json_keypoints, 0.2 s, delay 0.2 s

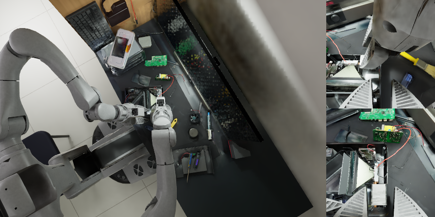R 532 61 85, 17 33 -93, 89 -45 0, 51. L 447 62 102, 45 -23 -86, -45 -89 1, 37. Camera 479 -58 1309, 5 9 -99, 86 -51 0
{"right": {"points": [512.5, 21.2, 196.1, 500.8, 77.3, 84.9, 563.8, 45.4, 84.6]}, "left": {"points": [392.8, 90.0, 205.9, 433.8, 36.7, 102.5, 459.6, 87.6, 102.2]}}

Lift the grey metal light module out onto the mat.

{"right": {"points": [510.8, 24.7, 189.9, 499.9, 81.6, 78.8, 563.9, 49.5, 79.3]}, "left": {"points": [395.4, 90.2, 198.0, 438.2, 42.4, 94.1, 459.1, 83.6, 93.9]}}
